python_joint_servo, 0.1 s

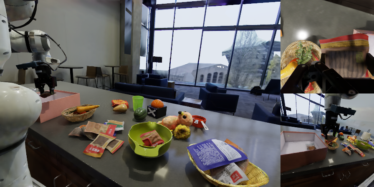R joints 10 2 37 -120 -5 112 41, 355 358 171, -7 -17 -98, -14 98 -16, 71. Camera -127 -444 382, 89 39 -23, 41 -91 4
arm.servo_j([0.181, 0.038, 0.646, -2.089, -0.091, 1.954, 0.724])
arm.gripper.move(0.071)

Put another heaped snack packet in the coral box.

arm.servo_j([0.250, 0.232, 0.662, -1.868, -0.177, 1.822, 0.856])
arm.gripper.move(0.070)
